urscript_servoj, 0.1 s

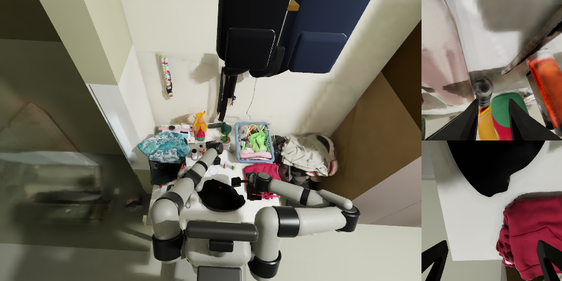R joints -55 72 -75 -142 -6 58 -58, 301 -181 148, -1 0 -100, 100 -2 -1, 89. L joints -39 -16 -26 -34 -129 -26 -56, 631 34 32, 51 37 -78, -34 92 22, 30. Camera -140 40 1215, 57 -1 -82, 2 -100 3
servoj([-0.9554, 1.2623, -1.3018, -2.4699, -0.1042, 1.0194, -1.0089]) # right
rq_move(2) # right
servoj([-0.6834, -0.2782, -0.4482, -0.6000, -2.2498, -0.4469, -0.9835]) # left
rq_move(170) # left

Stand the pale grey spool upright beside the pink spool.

servoj([-0.6846, -0.2736, -0.4641, -0.6005, -2.2291, -0.4593, -0.9815]) # left
rq_move(166) # left
